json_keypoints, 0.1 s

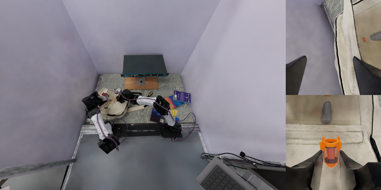R 271 239 138, 29 87 -39, 95 -32 -1, 27. L 255 410 221, 93 1 -38, -30 -58 -75, 80. Camera -180 12 975, 51 -3 -86, -2 -100 3
{"right": {"points": [236.8, 134.1, 185.0, 249.2, 246.2, 137.9, 293.5, 231.5, 137.6]}, "left": {"points": [144.3, 409.1, 266.3, 240.2, 381.0, 183.1, 270.6, 439.0, 258.5]}}

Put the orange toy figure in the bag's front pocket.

{"right": {"points": [244.7, 154.5, 173.6, 275.6, 261.2, 127.1, 294.2, 253.8, 126.9]}, "left": {"points": [144.4, 409.1, 266.2, 240.3, 380.9, 183.2, 270.7, 438.8, 258.4]}}
